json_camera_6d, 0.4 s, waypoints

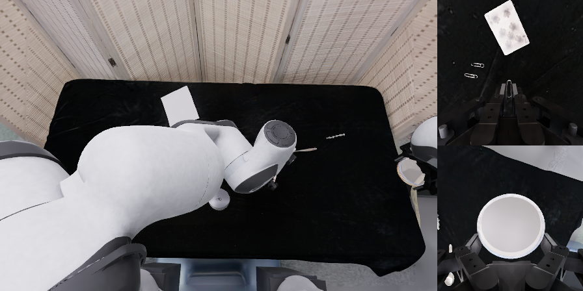R 547 80 677, 1 41 91, 28 87 -40, 81. L 128 115 782, 0 43 90, 67 67 -32, 7. Camera 861, -1 -41 -91
{"right": {"position": [0.547, 0.080, 0.677], "rotation": [0.960, -0.258, 0.106, 0.279, 0.873, -0.399], "gripper": 0.081}, "left": {"position": [0.128, 0.115, 0.782], "rotation": [0.746, -0.603, 0.283, 0.666, 0.674, -0.320], "gripper": 0.007}}

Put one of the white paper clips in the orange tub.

{"right": {"position": [0.547, 0.080, 0.677], "rotation": [0.960, -0.258, 0.106, 0.279, 0.873, -0.399], "gripper": 0.042}, "left": {"position": [0.015, 0.151, 0.764], "rotation": [0.973, -0.210, 0.098, 0.231, 0.885, -0.403], "gripper": 0.000}}
